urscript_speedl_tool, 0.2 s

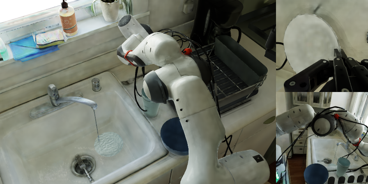R 91 1033 1147, 44 87 23, -77 50 -40, 3. Camera 1071, 0 74 67, 100 0 0

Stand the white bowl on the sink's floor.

speedl(in_tool([0.012, -0.003, -0.060, 0.00, 0.00, 0.00]), a=5)
rq_move(255)
